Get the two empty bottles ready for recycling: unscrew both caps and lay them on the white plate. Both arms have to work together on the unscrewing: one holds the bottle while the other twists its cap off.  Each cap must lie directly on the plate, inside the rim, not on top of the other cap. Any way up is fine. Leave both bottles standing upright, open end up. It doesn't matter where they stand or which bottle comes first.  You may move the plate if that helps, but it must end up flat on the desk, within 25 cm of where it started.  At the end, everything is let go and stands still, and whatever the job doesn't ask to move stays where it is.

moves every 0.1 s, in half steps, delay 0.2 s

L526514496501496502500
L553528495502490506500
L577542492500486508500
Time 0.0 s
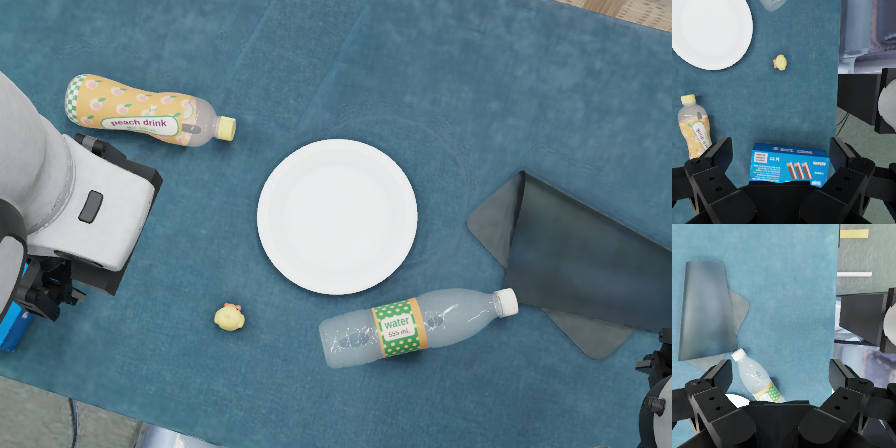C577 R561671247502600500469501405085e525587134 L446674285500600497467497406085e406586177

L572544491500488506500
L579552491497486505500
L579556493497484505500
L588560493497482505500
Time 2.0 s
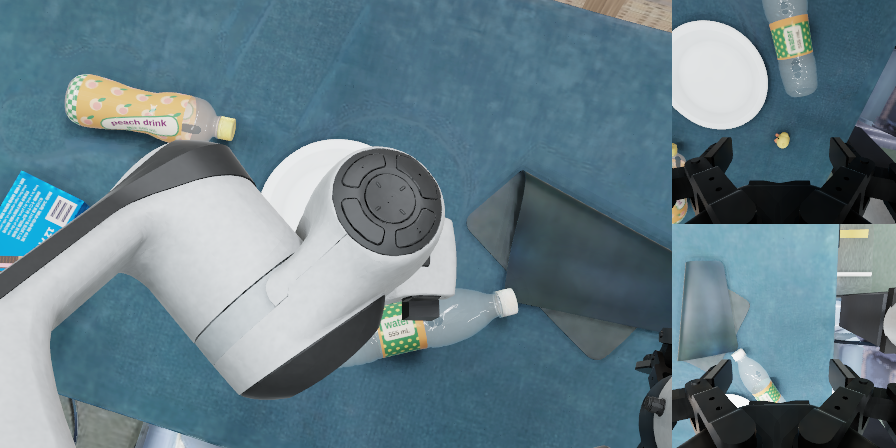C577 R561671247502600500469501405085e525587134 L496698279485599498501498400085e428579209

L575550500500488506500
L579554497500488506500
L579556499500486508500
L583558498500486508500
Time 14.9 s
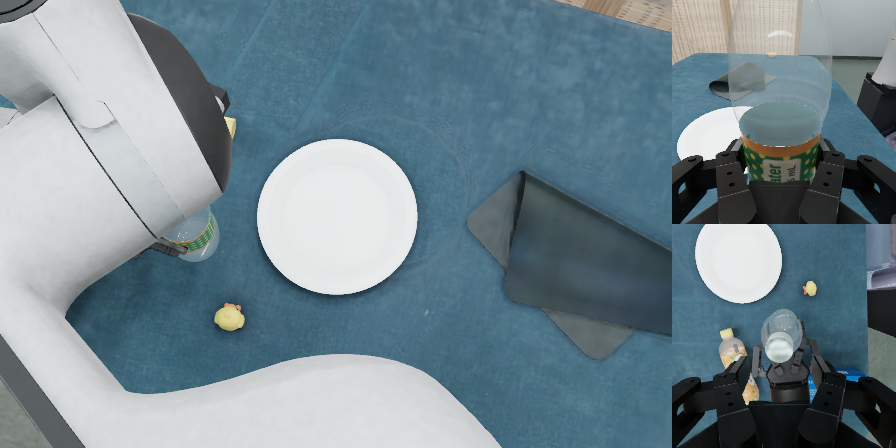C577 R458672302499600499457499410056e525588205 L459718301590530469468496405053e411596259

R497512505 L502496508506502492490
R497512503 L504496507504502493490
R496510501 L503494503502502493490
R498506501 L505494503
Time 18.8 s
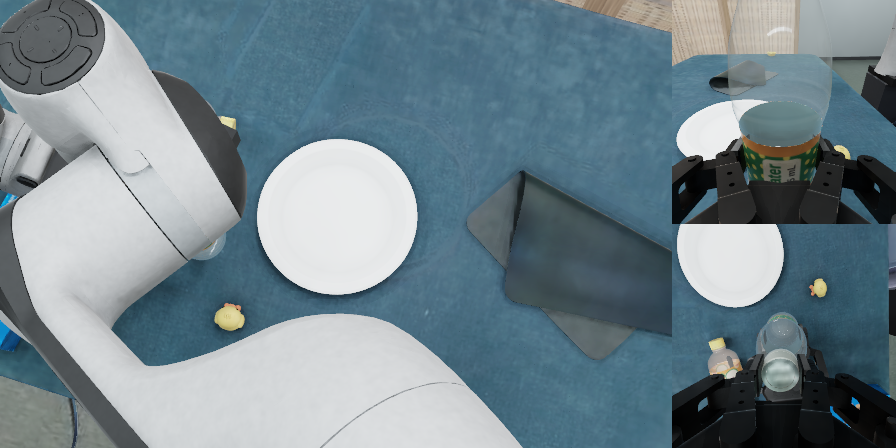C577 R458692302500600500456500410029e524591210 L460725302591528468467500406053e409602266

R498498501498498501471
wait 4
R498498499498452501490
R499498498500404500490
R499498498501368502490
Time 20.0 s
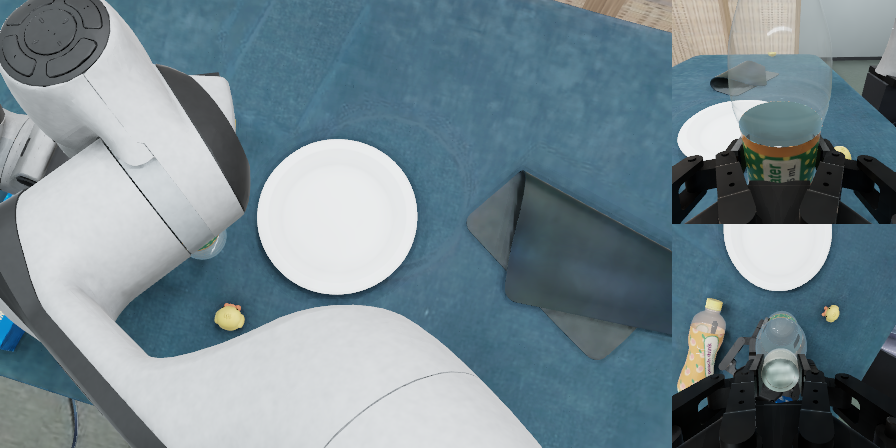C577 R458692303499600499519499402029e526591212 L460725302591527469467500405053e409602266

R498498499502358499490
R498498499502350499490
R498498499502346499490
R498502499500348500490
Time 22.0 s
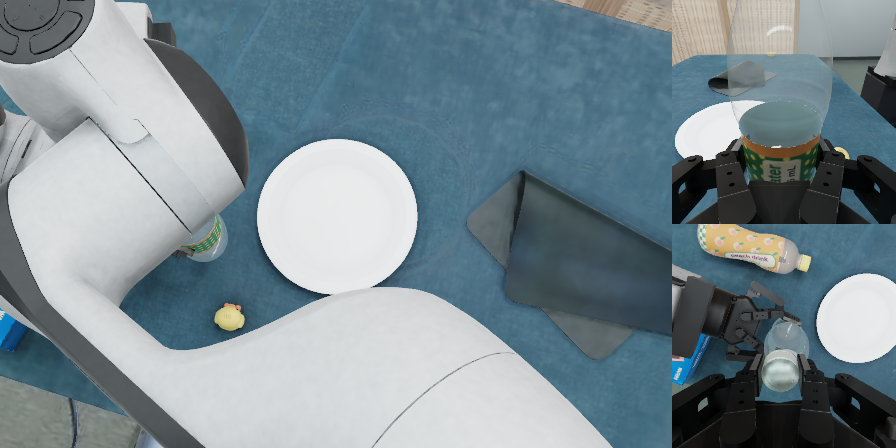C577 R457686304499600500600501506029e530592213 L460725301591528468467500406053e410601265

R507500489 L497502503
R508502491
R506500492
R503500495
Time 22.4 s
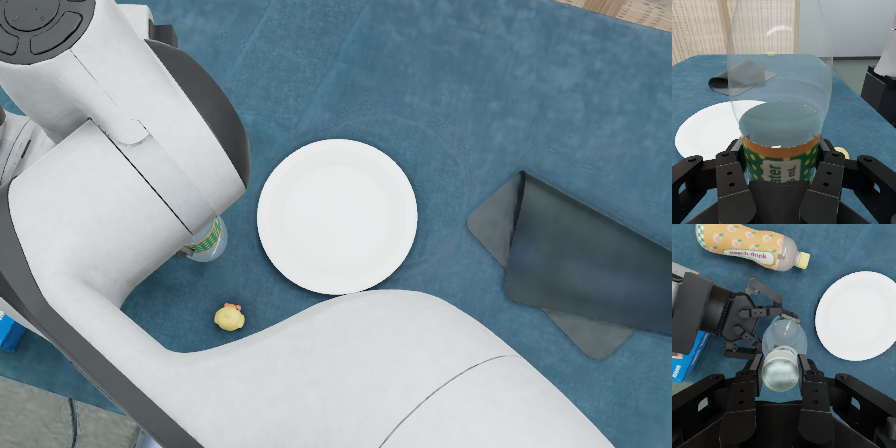C577 R457686303499600500600501507029e531592213 L460725301591528468467500406053e410601265

hold
hold
R495500504
R495502504
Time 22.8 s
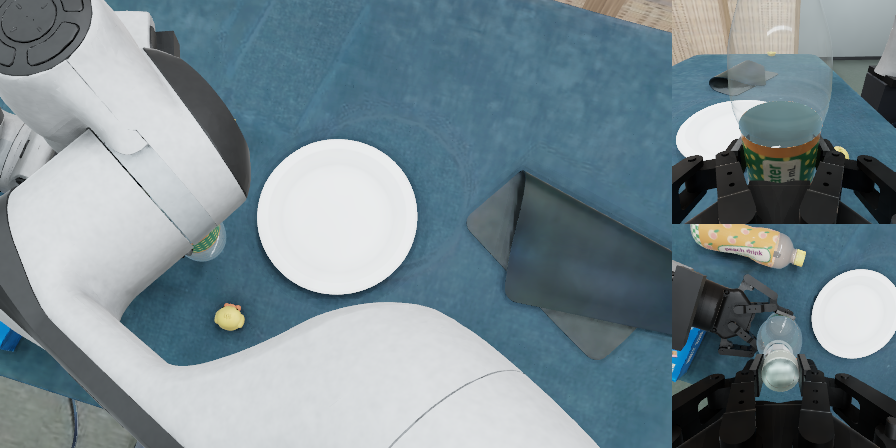C577 R458685302501600500600499507029e531591212 L460725302591528469467500405053e410601265

R497502503
R497502503
hold
hold
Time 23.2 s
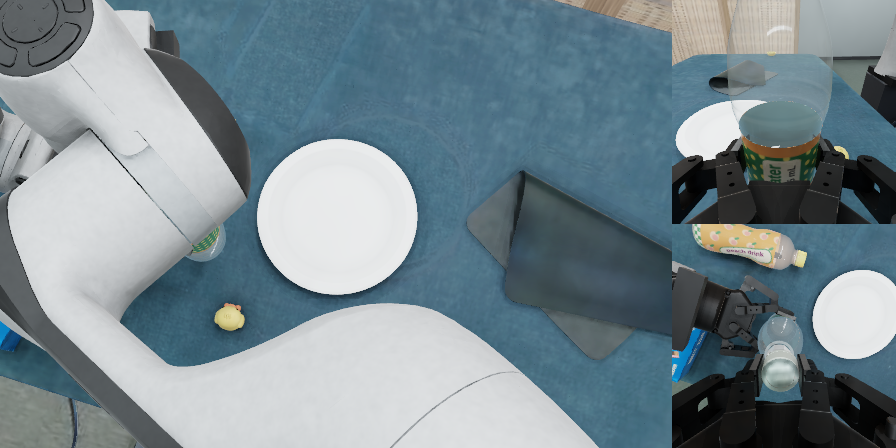C577 R458685302500600500600500507029e531591212 L460725302591528468467500406053e410601265

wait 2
R526488503498510501490 L502502499498500501532
R553476503498520501490 L502502499498500501532
R557472504499522498490 L502502499498500501532
R577470500501526496490 L502502499498500501525
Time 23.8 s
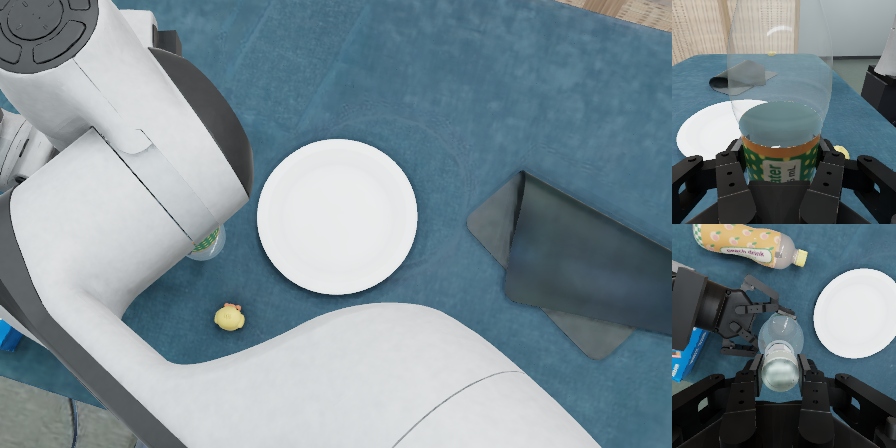C577 R459685302499600500600501505029e531591211 L460725302591528468467500406056e410601265

R586472493500530494490 L502502499498500501514
R574478488500526494490
R582488488502530493490 L487496506
R588498488502532493490 L472492511
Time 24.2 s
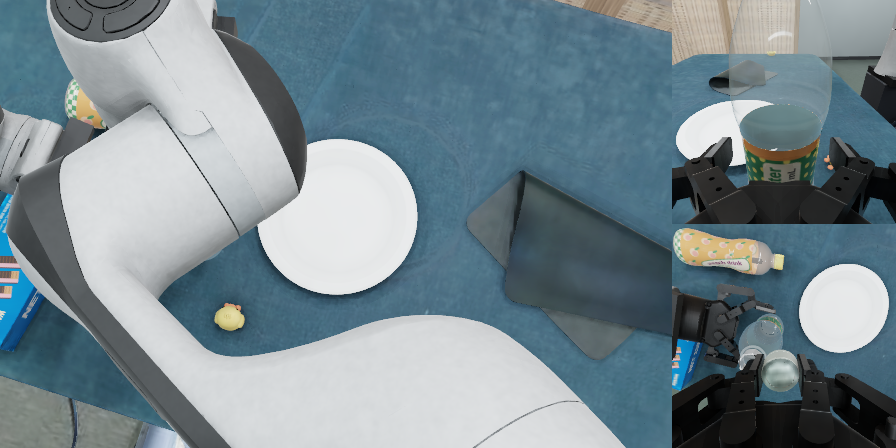C577 R468682305497600499600503493029e533588207 L460725302591528468467499406085e409601265

R572502489503528495490 L470490513
R574516490503530495490 L463486517504498513500
R575528492501532496490 L460480518507496525500
R560526492501528496490 L467480514508496527500
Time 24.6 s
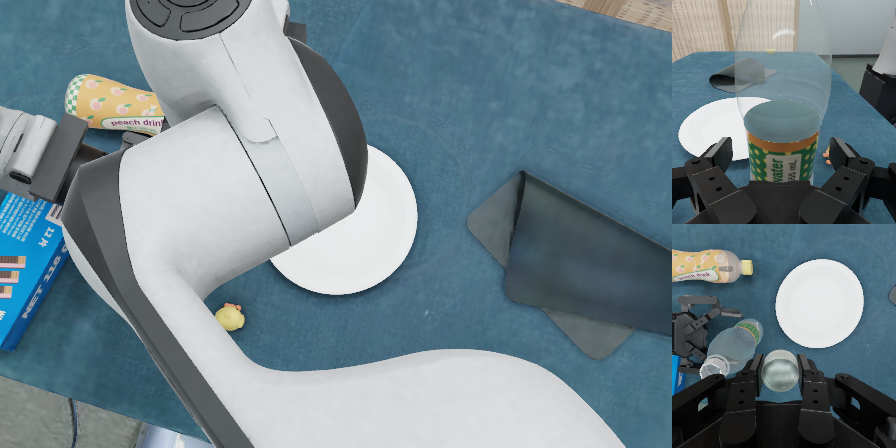C577 R480682304498600499598502480029e534586202 L457725303590529468467499406085e409601265

R558540493501530496490 L467470516512496534500
R555550494501532498490 L469466514514496540500
R541542492501526498490 L476470503513498536500
R539554492501528498490 L476468503511498538500
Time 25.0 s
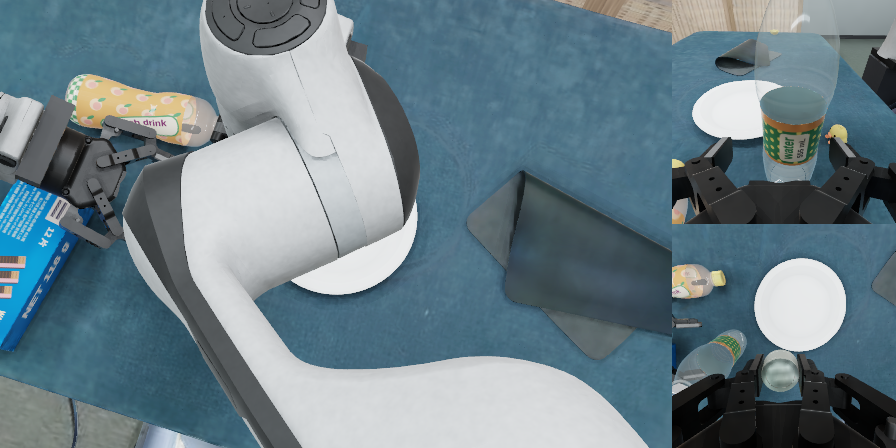C577 R490687304499600499594501467029e535585201 L452724308586542470468498405085e409598261

R534564494501532498490 L474470504512496540500
R524556497501526498490 L477474501510496534500
R520568498501528496490 L478472504513496536500
R516580504501530496490 L477472507513496538500
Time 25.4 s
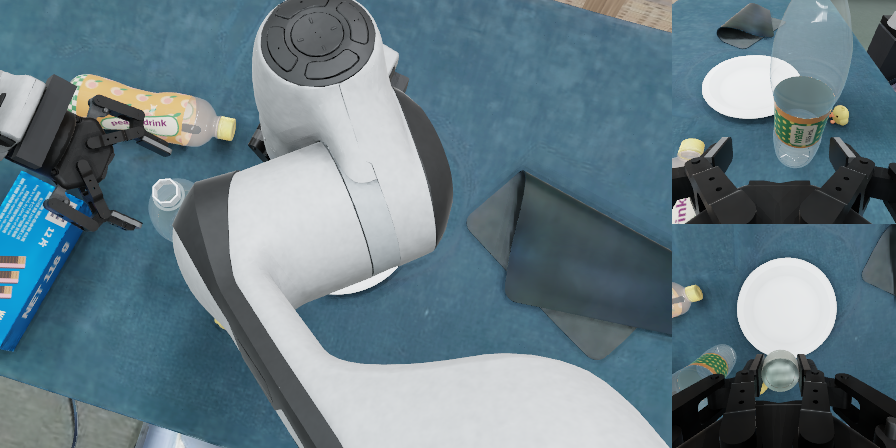C577 R496695303498600499589501454029e536585201 L448722312576559473469497405085e413592254

R509572508501524496490 L480476504512496532500
R502584508499524496490 L484474509510496534500
R498592509499528498490 L483474511511494538500
R497578509499524498490 L486478508510494533500
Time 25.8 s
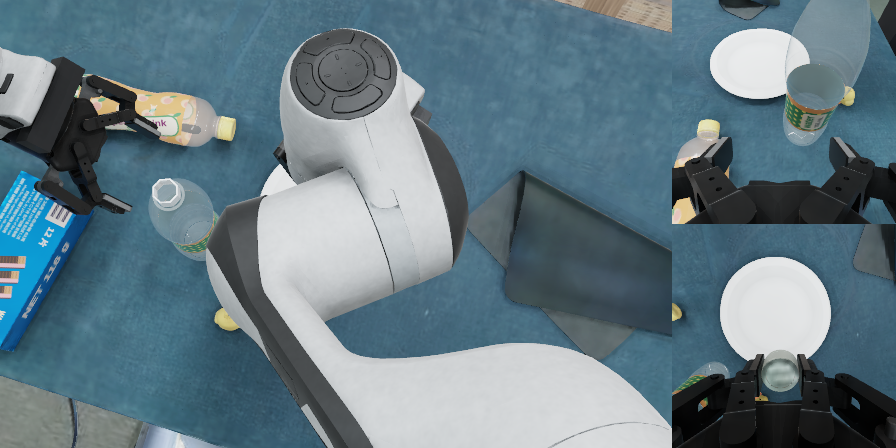C577 R500705302499600500582501442029e537586204 L445719316565573477470497405085e416588247

R492586509499524498490 L491476511512496534500
R490590509501526496490 L491478513513496538500
R490576509501522496490 L492482509512496532500
R485584506501524496490 L498482513512496534500
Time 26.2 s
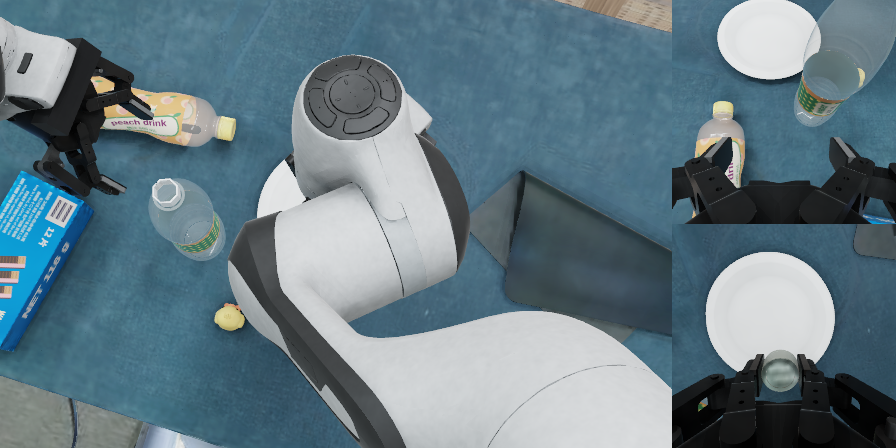C577 R501716302498600499573501432029e539590210 L443717321550585482472496404085e418586243

R483590507501528496490 L496484516511496536500
R486578508501524496490 L497486511509496531500
R481586508499520496490 L503488516512496532500
R480590510499516496490 L504490522512496534500
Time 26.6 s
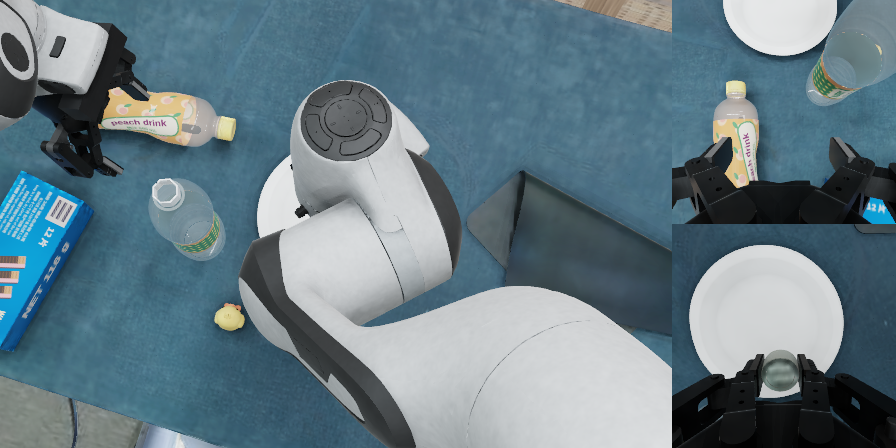C577 R500727302498600500563501422029e539594216 L441716326533593487474496404085e420584240

R481578512501512496490 L504490520511496530500
R484566515501506496490 L508494527512496532500
R487552519 L508498533513496538500
R490534522 L506502525511496528500
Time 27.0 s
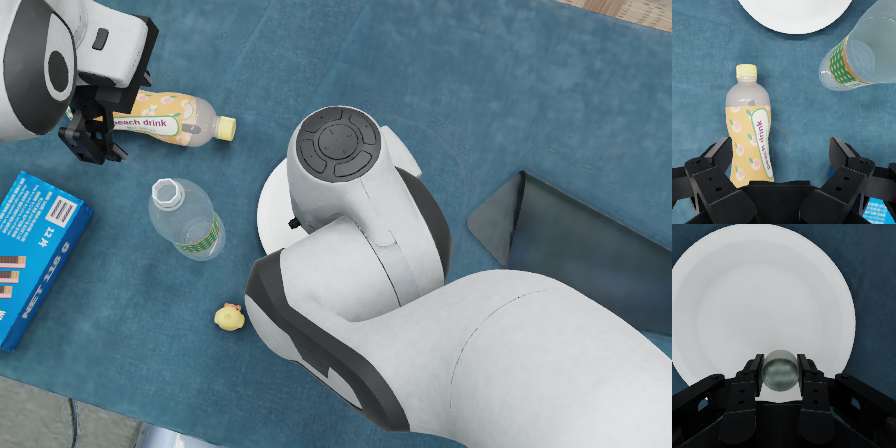C577 R498738301498600499556500417029e539599222 L442715331516598493475497403085e422584240

R492526521 L509510529509496529500
R492522521 L502520529509496529500
R491520519 L499524532509496529500
R491520517 L501522523506496519500
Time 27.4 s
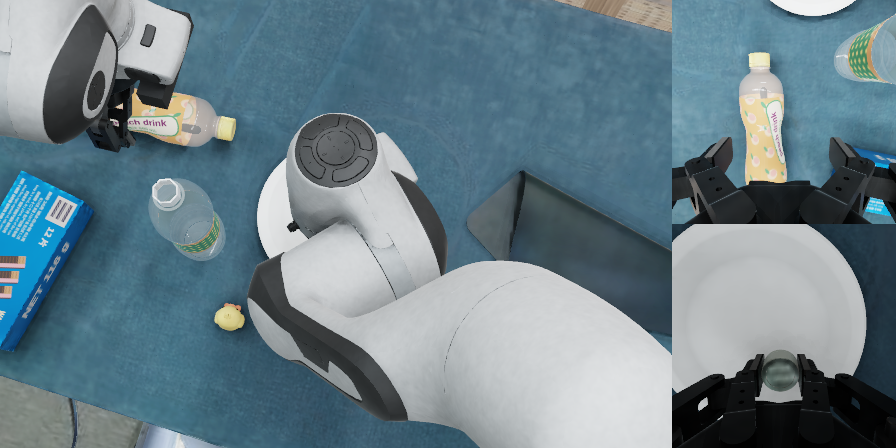C577 R498742301498600499556500417029e538601225 L443714335499600499477498403085e425585240

R491518517 L499522519505496515500
R491518517 L494520516505496515500
R493516517 L491518517505496517500
R493516517 L494518516506496519500
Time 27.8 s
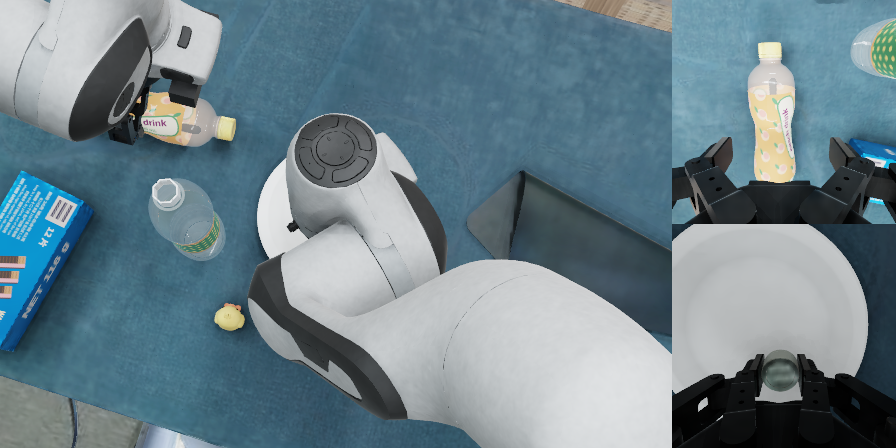C577 R498742301498600499556500417029e538601225 L444717338487599502478499402085e427587244

R492516515 L496518516506496519500
R493512511 L498516513503498516500
R497506505 L496512507501498510500
L491508505498498507500
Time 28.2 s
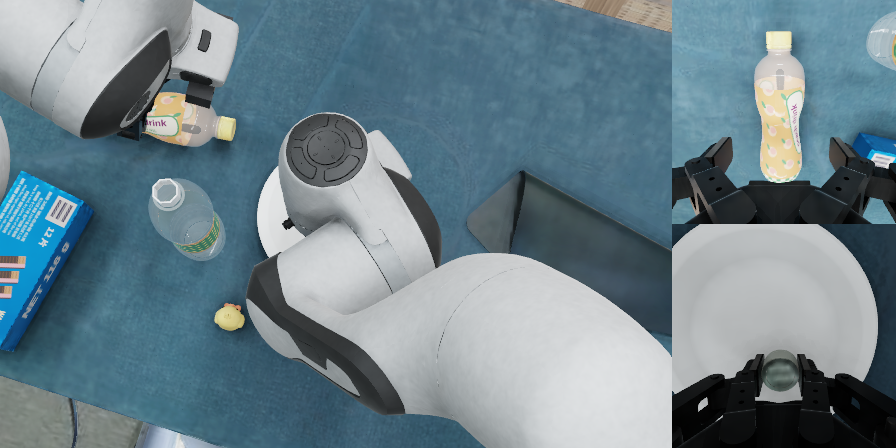C577 R497744303500600500556500417029e538603227 L444719340479598505479501402085e429588246

R504496499 L485504500497496505500
R505494496 L485502498497496505500
R505496496 L486500496497496505500
R503496495 L488500495
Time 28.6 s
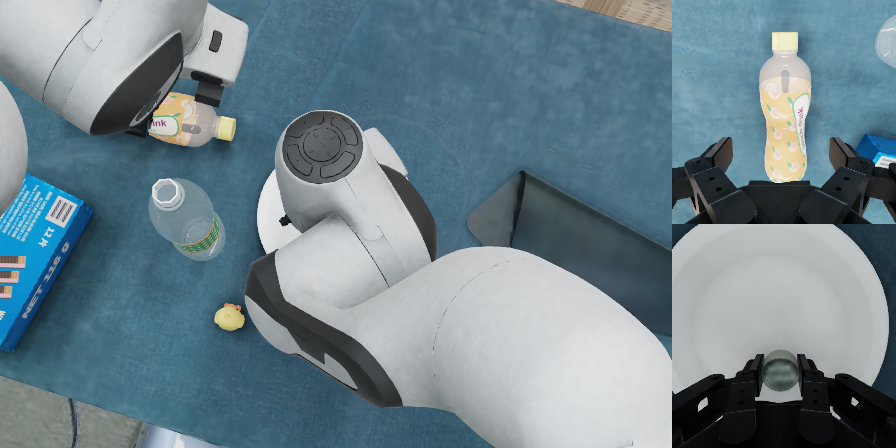C577 R497745304500600500556500417029e537604228 L445720342477597506478501402085e431589248

R503496497 L493502496
R501494498 L497502497
R501494498
R501494498
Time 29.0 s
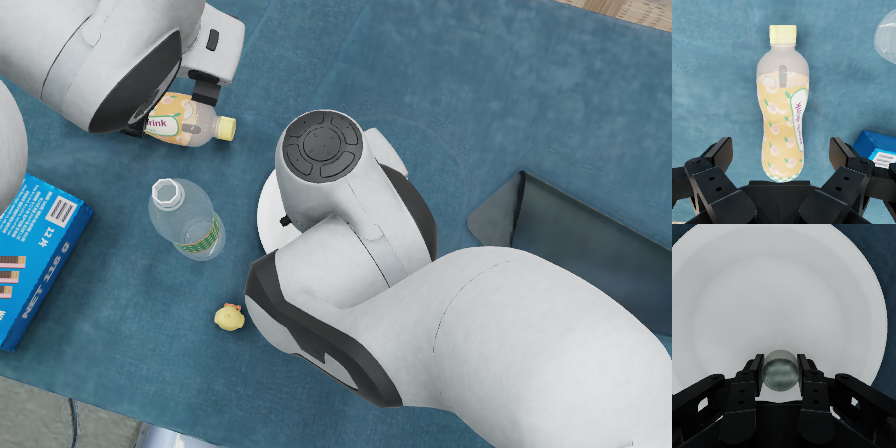C577 R497745304500600500556500417029e537604228 L444720341475597505480500402085e431589248

R501494498
R501494498
R501494498
R501496498
R501498498
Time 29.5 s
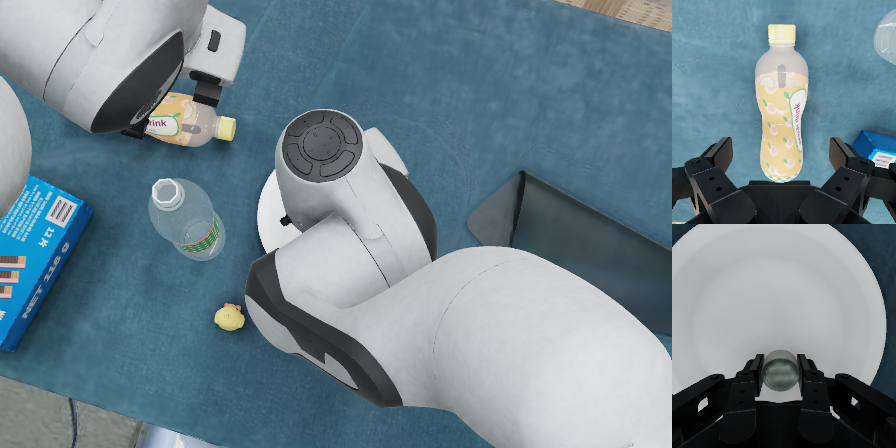C577 R497745304500600499556499417029e537604228 L444720341474597505480499402085e431589248

R499500496
R499500496
R499500496
R499500496501500502517 L490528503
R499500496501500502517 L480556504502502499500
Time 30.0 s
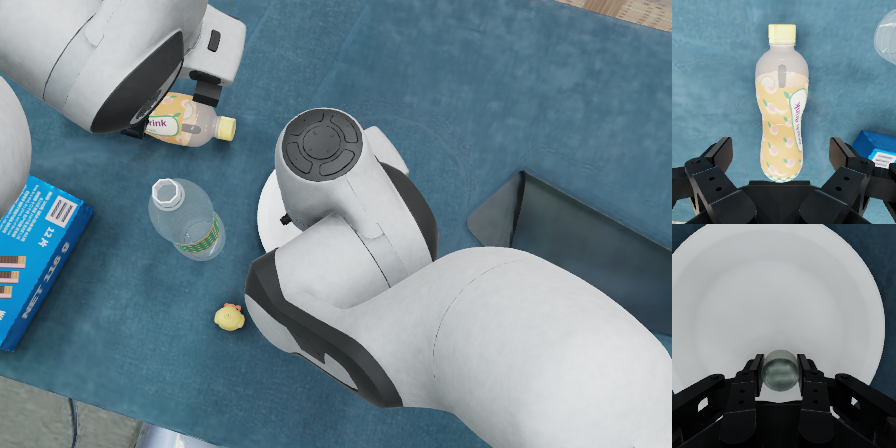C577 R497744304500600500556499417029e537604227 L444720341474597505480499402085e431589248

R499500496501500502517 L475576506
R499500496501500502509 L473594508
L473602506
L475598506
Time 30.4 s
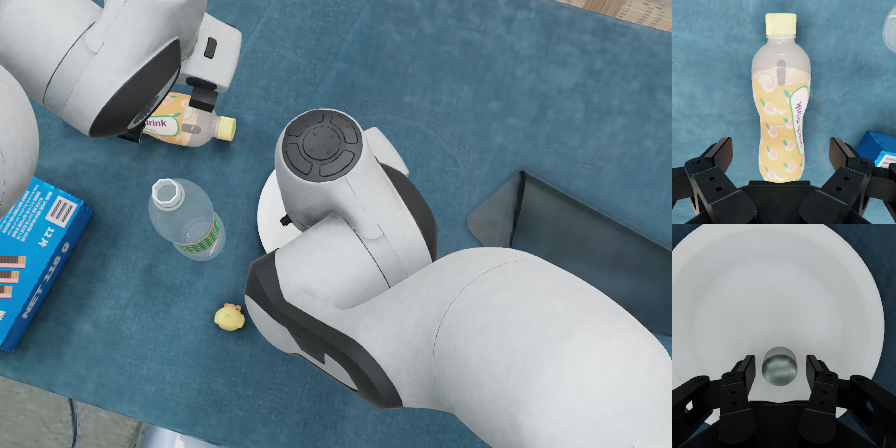C577 R497744303501600499556499417046e537604227 L441726342473596504480499402085e432592251

R500470500501510502500 L483570505
R500440500501518502500 L490544507
R500414500500524500500 L497522509
R501424496498520499500 L502506512
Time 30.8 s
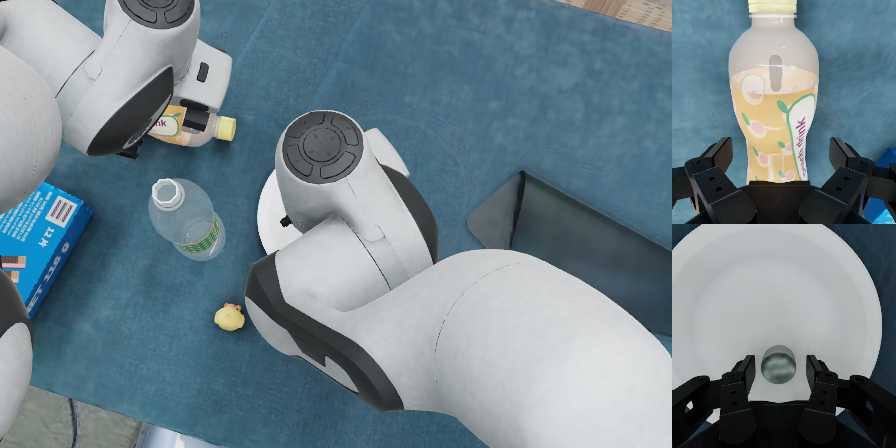C577 R497743303500600500555500416046e537603226 L437740341473596504479498402085e434597259

R502418491498520499500 L502500512
R499418490498524501500 L501500510
R499412490496526501500 L500500508
R500432492496520501500 L500502506
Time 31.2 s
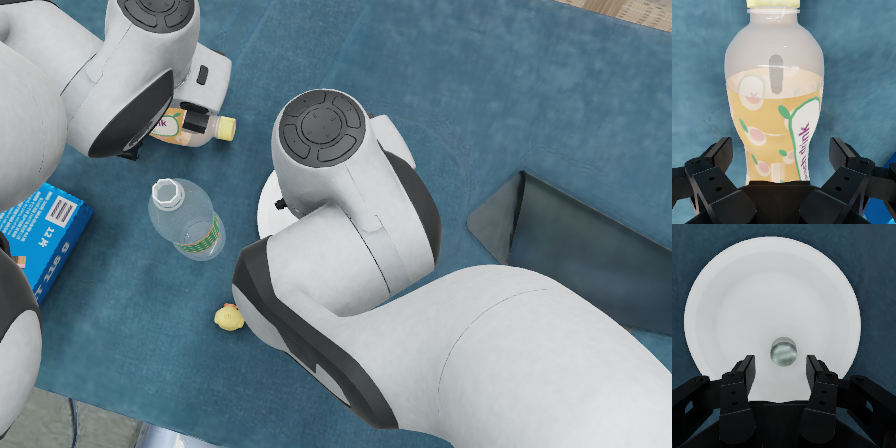C577 R497731304500600501546501411046e537597220 L437742342473596504479498402085e434598260

R500428492496522501500 L500502506
R498424492496524501500 L501502504
R498418492496526501500
R496430493496520501500 L501502498
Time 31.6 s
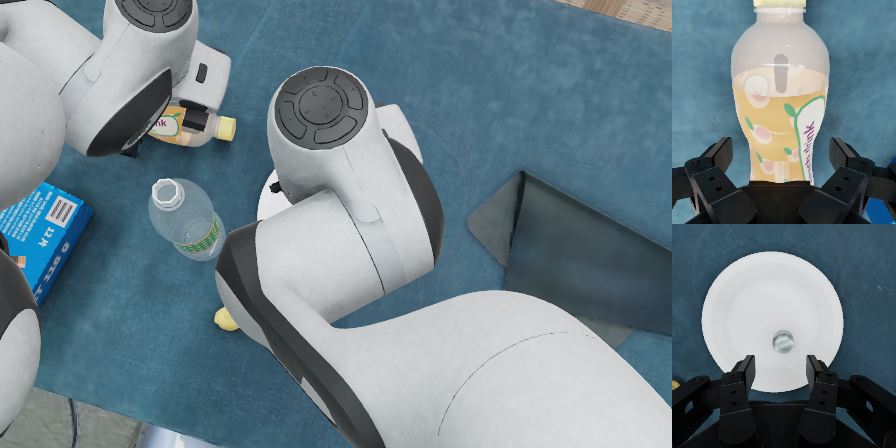C577 R497719304501600501536501407046e536591213 L437741343474596505479499402085e434598260

R494434495499518502500 L503502495499500498460
R493444498497518503500 L503500495498500501460
R491452498497516503500 L503500495498500501460
R492458500497514503500 L503500495498500501460
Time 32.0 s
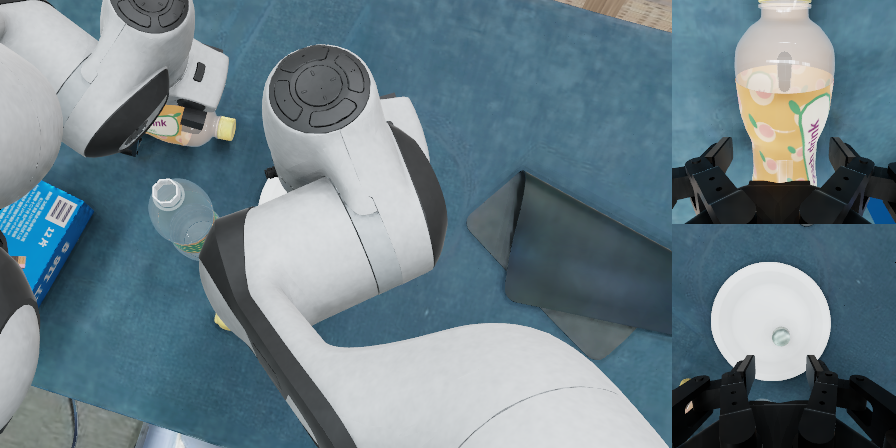C577 R498709303501600501527501404046e534588206 L436742343474596506479500402077e434599261

R490462501497512503500 L503500495498500501460
R489466503497510505500 L500500494498500501460
R489470503495508506500 L500500494498500501460
R487472506495508506500 L500500494498500501460
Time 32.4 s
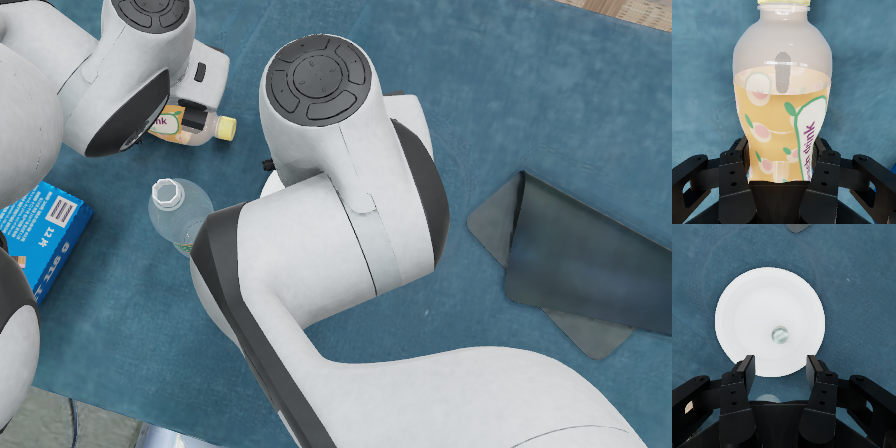C577 R498703303502600502521501402046e533586203 L437742343474597506479500402048e434599261

R487472506495508506500 L500500494
R487472506497508505500 L500500494
R487476506497506505500 L500500494
R487480506497504503500 L500500494
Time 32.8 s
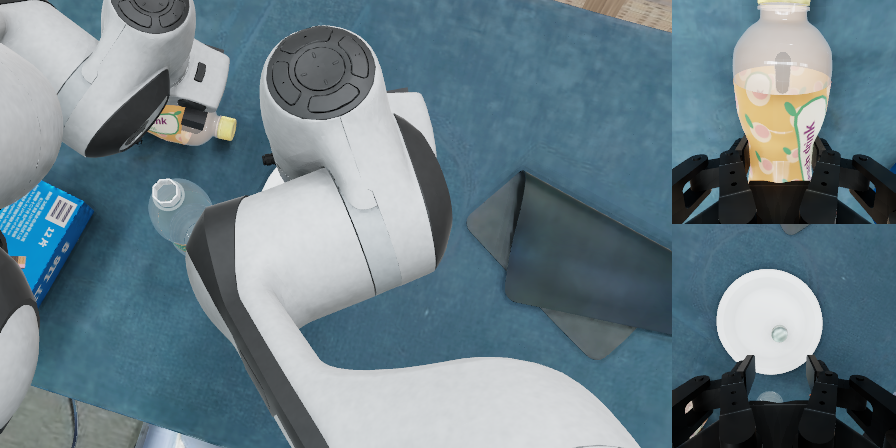C577 R499701303502600501518501402046e533585201 L437742343474597506479500402048e434599261

R487486504495504504500 L500500494
R485488506495504506500 L501500496
R485490506497502505500
R485490506497502505500
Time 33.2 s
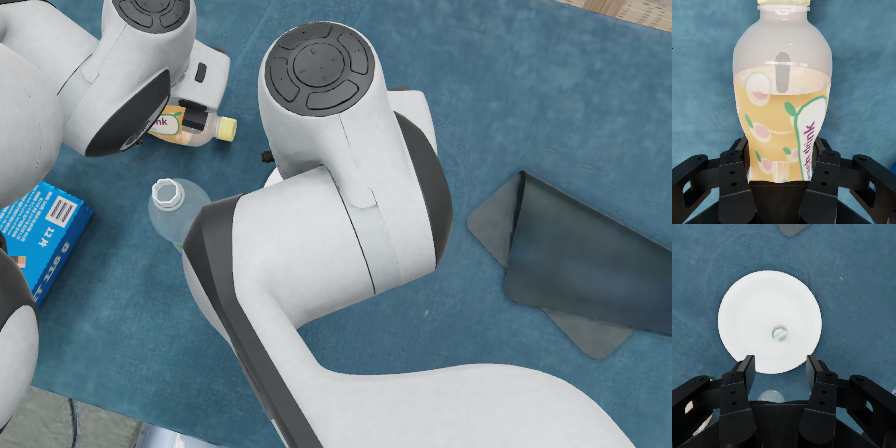C577 R499699302502600501517501401046e533585200 L437742343474597505479500402048e434599261

R487492506
R491496505
R495500506
R497504503
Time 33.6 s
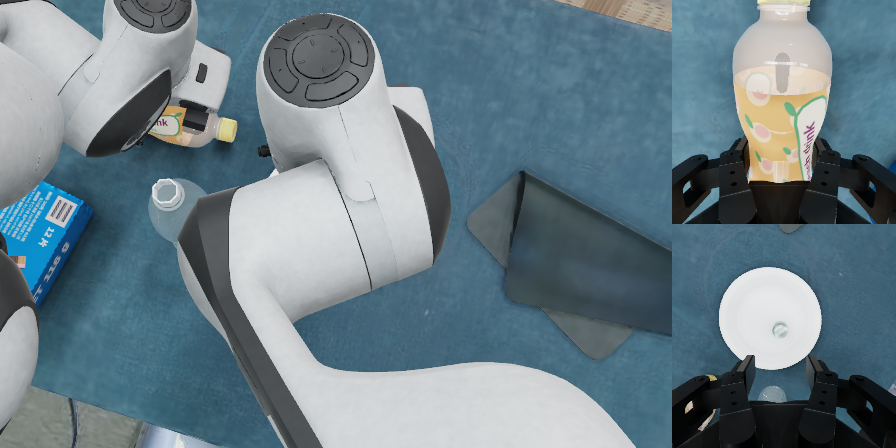C577 R498697303501600501515500401046e533585200 L437742343474596505479500402048e434599260

R499506502
R499508502
R499508502
R499506502
R499504504
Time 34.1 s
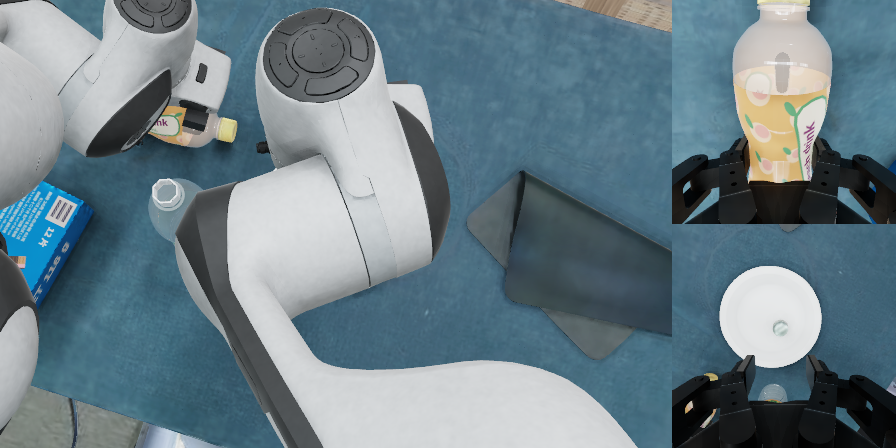C577 R497697303500600500515500401046e533585200 L437742343474596505479500402048e434599260

R499502504
hold
hold
hold
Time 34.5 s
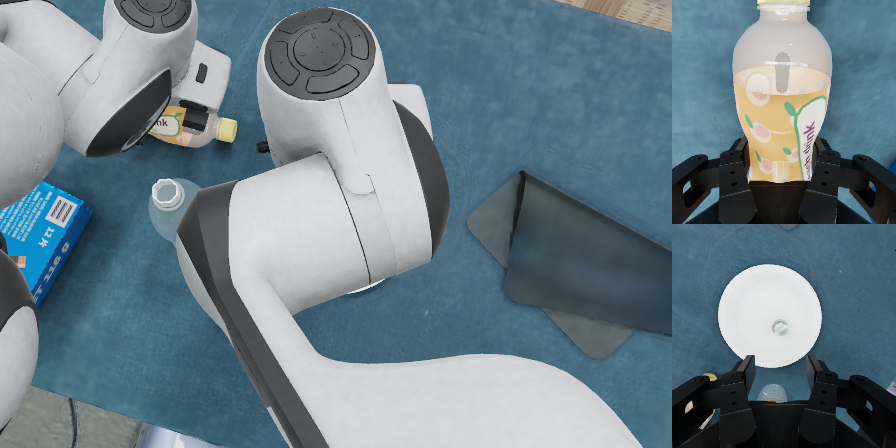C577 R497698303500600500515500401046e533585201 L437742343474596505479500402048e434599260

hold
R499480502500506500510 L499482498
R495460506500512500510 L499466498
R492442507500518500508 L504450499497500482490
R491430505499522498500 L511434503494502466490
R489424503499524498500 L514422506492504452490
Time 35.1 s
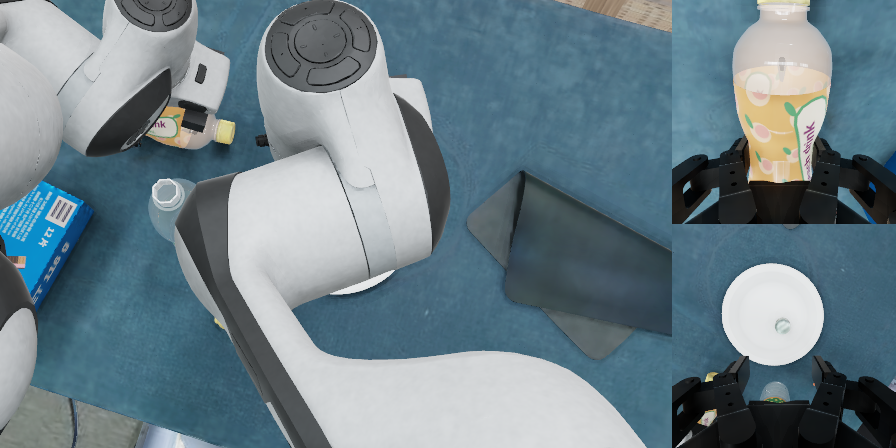C577 R496696305499600500514500401056e533585201 L437741342474596503480498402048e433598260

R485422500499524496500 L509414508490506447490
R484424501499524496500 L511414507492506446490
R482426503499526496500 L516418506492506446490
R479430506499526498500 L523424506492506446490
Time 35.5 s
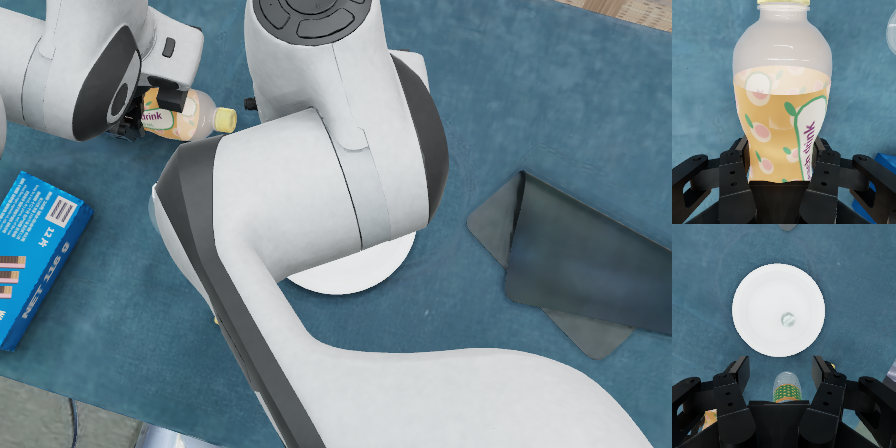C577 R495687307499600500505500400056e533585200 L439734341496600496480495402048e426594257

R478434509499526498500 L529426508492504446490
R473438514499524498500 L532428516494504445490
R470442517499524498500 L534428521494504445490
R466450525499524498500 L534430523496504445490
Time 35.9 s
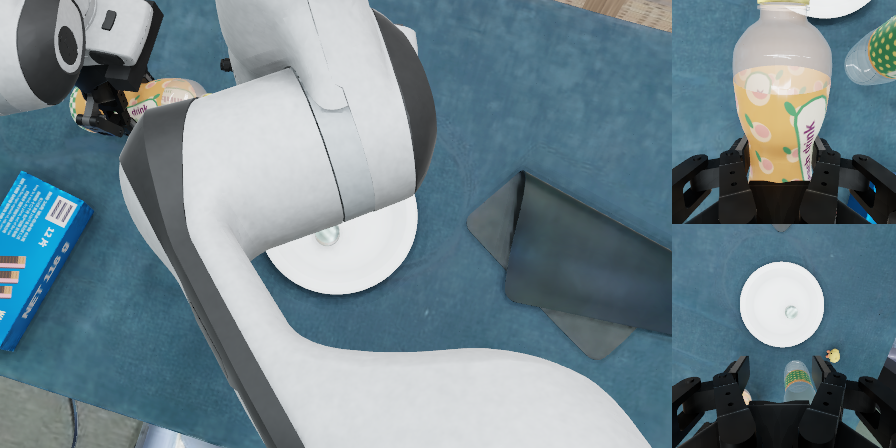C577 R492677310499600500494500400056e532585200 L442725337523596487477493403048e418591253

R462456532499526498500 L536432523496504445490
R460466539497526497500 L538436522496504445490
R459472544497524497500 L540440523494502445490
R459482550498524494500 L543448527494502445490
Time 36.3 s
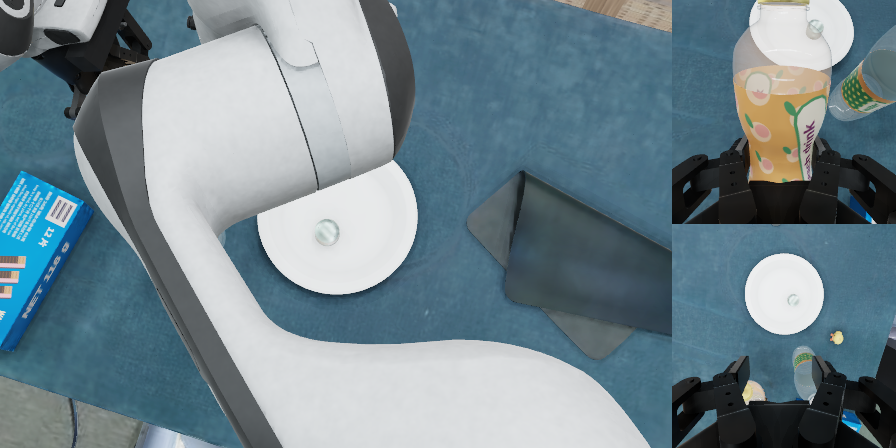C577 R486668313498600501483500401056e531586202 L447716335548585480474492404048e414591252

R460488554500524494500 L546456528496502445490
R458494554500524494500 L548466529495502443490
R458498554500524494500 L550472529495500443490
R460506554500524494500 L550486529493500442490
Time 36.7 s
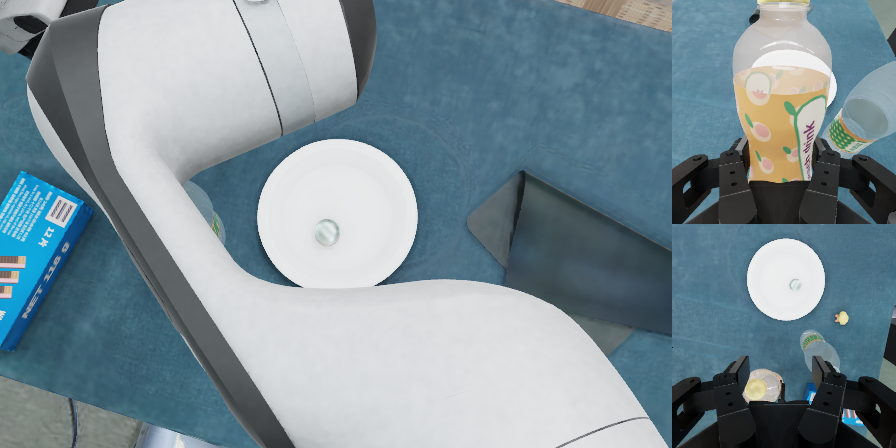C577 R479665319497600500473499404056e530590209 L453708333568568473471491405048e410592254

R460512554500524492500 L552496528495500441490
R462520553500524492500 L545514531495500441490
R462524553500526494500 L537530533495498441490
R465532550500526494500 L524544537498496457490
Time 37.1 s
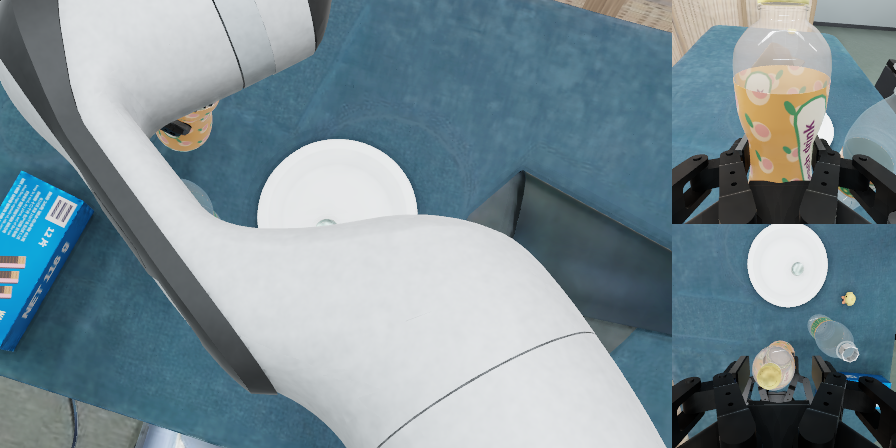C577 R472666325497600499464498407056e527596218 L462705330584545468468492406048e406598261

R468534545502524493500 L512552540502496472490
R481524533502518493500 L504536543506496486490
R485522527502518493500 L502522543510496491490
R490518524503516491500 L499510540511496495490
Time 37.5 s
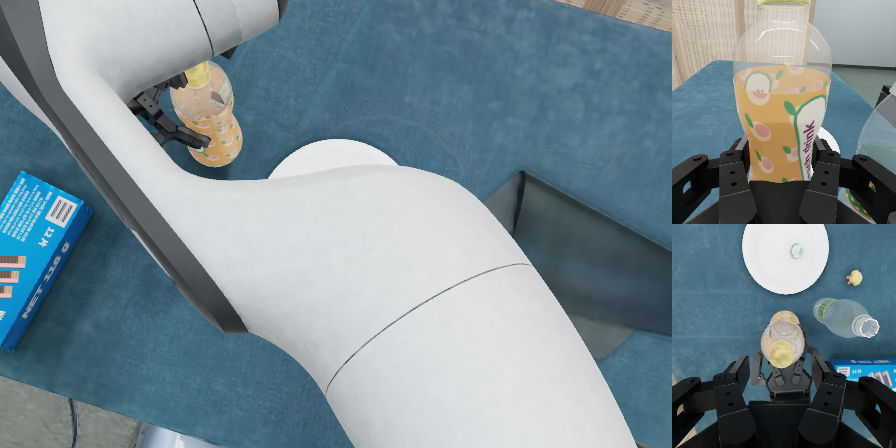C577 R466672331496600498455497411056e523603225 L466713329590526465466492406048e401608269

R494516521503516491500 L499508538511496495490
R495512518503514491500 L498510534509496495490
R498512513504510493500 L498512534509496495490
R501510510504508493500 L498516534510496497490
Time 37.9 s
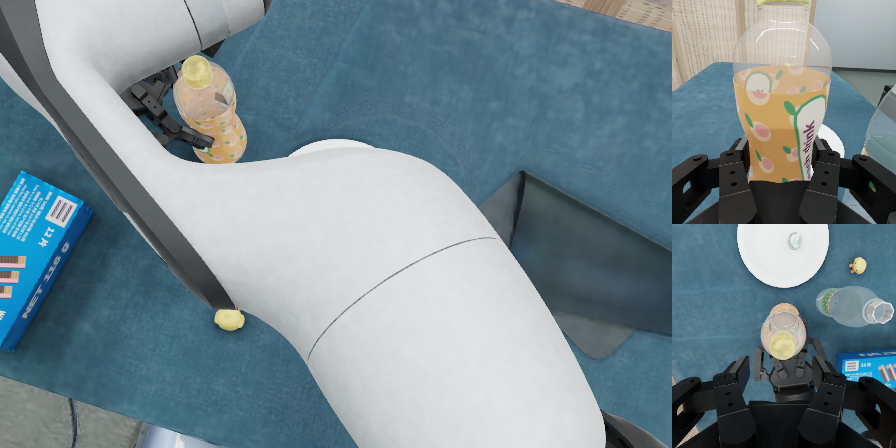C577 R463677334497600498450497414056e521607228 L466715330590525465466493406048e400611272

R505510509504506493500 L498516534510496497490
R505510509504506493500 L498516534510496497490
R505510509506506492500 L496518535510496497490
R503510510506506492500 L496518535510496497490
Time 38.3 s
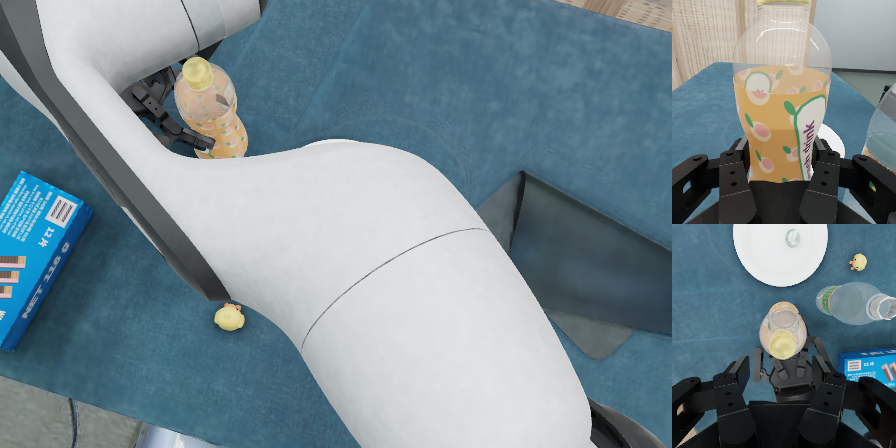C577 R463679334497600497448496414056e521608230 L466716330591524465466493406048e400612272

R503506510507506494500 L496516535510496499490
R502502508507506494500 L496514535510496499490
R504498507507504494500 L496512535512496498490
R504496505506504492500 L496510535512496498490
